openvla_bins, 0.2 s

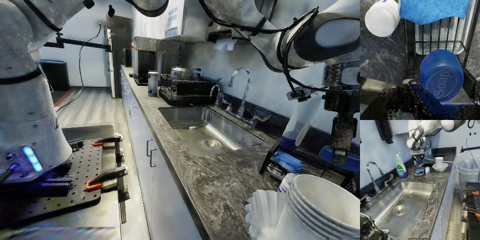R 391 89 355, 8 98 19, 73 -19 66, 57. Camera 308, 11 -91 -40

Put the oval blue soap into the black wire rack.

126 137 132 128 128 127 50
